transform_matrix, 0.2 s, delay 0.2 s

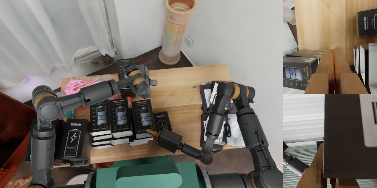R 254 -31 279, 51 86 -5, -10 0 -100, 2. L 481 -46 308, 24 -27 -93, -97 0 -25, 0. Camera 24 15 1162, 44 -2 -90, -7 -100 -1
right matrix: 0.858 -0.098 0.505 0.254 -0.508 -0.002 0.862 -0.031 -0.083 -0.995 -0.051 0.279; gripper: 0.002
left matrix: -0.064 -0.969 0.241 0.481 -0.963 -0.003 -0.271 -0.046 0.263 -0.249 -0.932 0.308; gripper: 0.000

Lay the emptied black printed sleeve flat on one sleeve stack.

right matrix: 0.854 -0.097 0.511 0.254 -0.513 0.000 0.858 -0.030 -0.083 -0.995 -0.050 0.275; gripper: 0.000
left matrix: -0.067 -0.968 0.241 0.479 -0.961 -0.002 -0.276 -0.047 0.268 -0.250 -0.930 0.306
